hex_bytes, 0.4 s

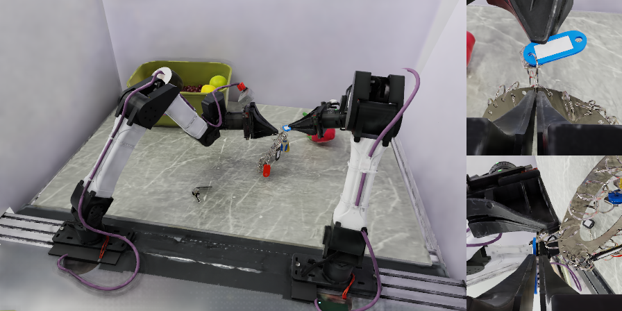R 184 545 829, -85 33 41, 24 94 -24, 4. L 126 565 833, 99 -10 -14, -14 -1 -99, 2. Camera 705, 0 62 78, 100 0 0

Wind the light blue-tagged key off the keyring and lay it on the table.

80F8077FB80A8077F2FFF7F6800801800800800FF8
